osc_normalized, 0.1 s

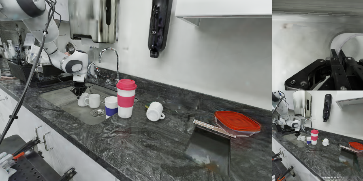R 580 356 76, 0 18 -98, 100 1 1, 7. Camera 11 -474 520, 80 48 -36, 54 -84 8

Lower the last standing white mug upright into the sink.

[0.000, 0.000, 0.000, 0.000, 0.000, 0.000, 0.99]
